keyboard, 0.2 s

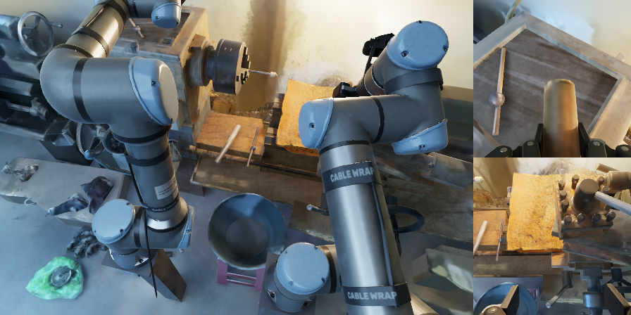R 312 539 526, 13 88 45, 97 -2 -24, 88. L -253 571 1018, -25 79 56, 91 0 41, 37. Camera 960, 0 83 56, 100 0 0

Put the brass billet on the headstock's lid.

L> a4 f17 w39 x37
